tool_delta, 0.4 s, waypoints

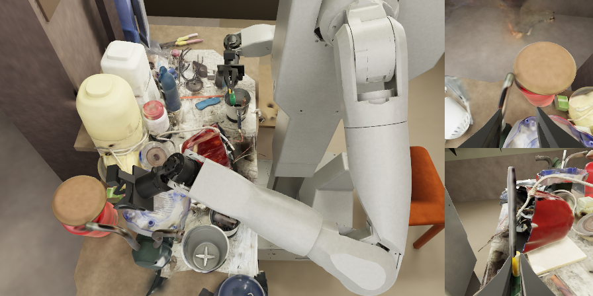R 27 963 884, -5 13 -99, -99 8 6, 8. L -262 797 360, -82 57 -9, -11 0 99, 36. Camera 1152, 0 84 54, 100 0 0

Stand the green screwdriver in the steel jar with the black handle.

R460500499501498500492 L500500500500500500501
